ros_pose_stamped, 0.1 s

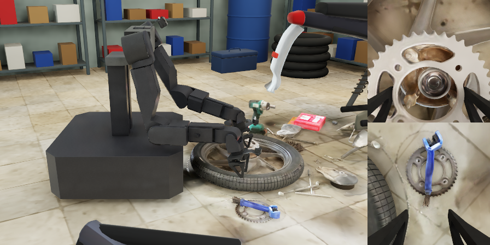R 558 -320 172, 29 -12 -95, -41 -91 -1, 54. L 628 91 137, 26 9 -96, 30 -96 -1, 94. Base. Camera 300 -1716 908, 0 94 -34, 100 0 0
right_pose: {position: {x: 0.5580, y: -0.3197, z: 0.1722}, orientation: {x: 0.965, y: -0.208, z: 0.156, w: 0.030}}
right_gripper: {position: 0.0541}
left_pose: {position: {x: 0.6277, y: 0.0912, z: 0.1370}, orientation: {x: -0.979, y: -0.147, z: -0.137, w: 0.025}}
left_gripper: {position: 0.0942}
base: {forward: 0.0000, left: 0.0000, turn_left: 0.000}

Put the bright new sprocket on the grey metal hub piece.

right_gripper: {position: 0.0546}
left_pose: {position: {x: 0.6280, y: 0.0863, z: 0.1358}, orientation: {x: -0.980, y: -0.138, z: -0.138, w: 0.026}}
left_gripper: {position: 0.0535}
